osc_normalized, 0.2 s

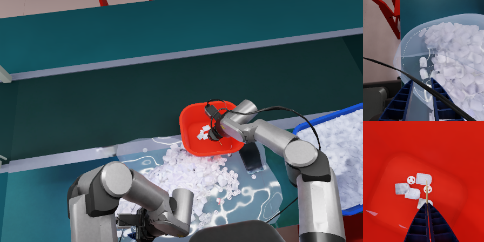R 531 -170 24, 25 12 -96, 43 -90 0, 2. L 205 212 94, 1 64 -77, 99 -9 -7, 30. Camera 120 49 1102, 42 -7 -91, -17 -99 0

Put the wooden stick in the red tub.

[0.006, -0.008, 0.004, 0.000, 0.000, 0.000, 1.00, 0.000, 0.000, 0.000, 0.000, 0.000, 0.000, 0.41]
